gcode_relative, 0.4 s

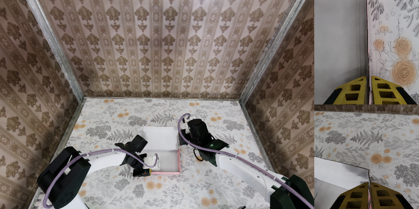R 363 -105 173, 73 31 -62, 29 -95 -13, 0. L 220 55 27, -5 -49 -87, -100 0 6, 1. Camera -81 7 856, 67 2 -74, 3 -100 0

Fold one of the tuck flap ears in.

T1 G91 G1 X-4.0 Y3.4 Z-1.9 A-1.7 B-9.4 C-9.2 S0.0
T2 G91 G1 X0.3 Y-0.1 Z-0.1 A0.0 B0.0 C0.0 S0.0
